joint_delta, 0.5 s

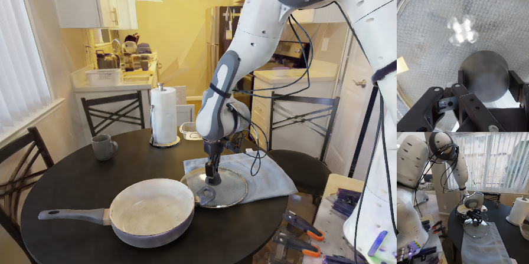R joints -2 33 -5 -131 12 163 -34, 507 -77 51, 0 1 -100, -30 95 1, 55. Camera 109 572 568, 54 -75 -39, -82 -58 -2

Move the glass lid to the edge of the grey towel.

R451502488550483452431460
